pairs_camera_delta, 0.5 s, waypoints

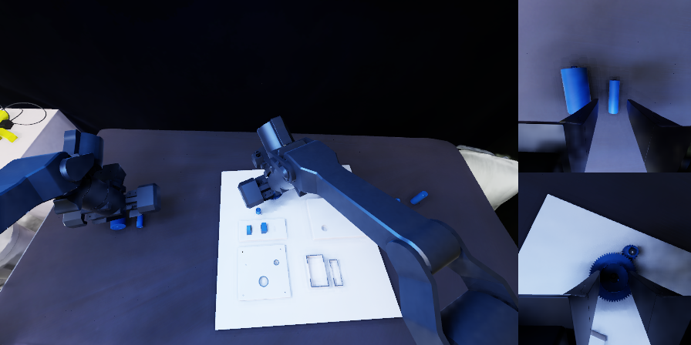R 34 36 580, -17 20 96, 90 -37 24, 29. L -313 100 538, -3 40 92, 98 -18 11, 33. Camera 548, -1 -55 -84

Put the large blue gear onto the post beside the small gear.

R: position x=+0 y=+5 z=+8 rotation rx=+0.1 ry=+0.1 rz=+0.1 grip=-29 | L: grip=-1
